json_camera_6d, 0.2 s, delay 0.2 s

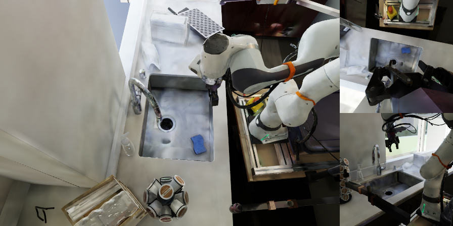R 176 -82 934, 14 33 93, 11 93 -35, 89. Camera 1162, 0 -45 -89
{"arm": {"position": [0.176, -0.082, 0.934], "rotation": [0.984, -0.154, -0.091, 0.113, 0.931, -0.346], "gripper": 0.089}}

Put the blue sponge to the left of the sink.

{"arm": {"position": [0.168, -0.065, 0.977], "rotation": [0.938, -0.347, 0.031, 0.329, 0.853, -0.404], "gripper": 0.089}}
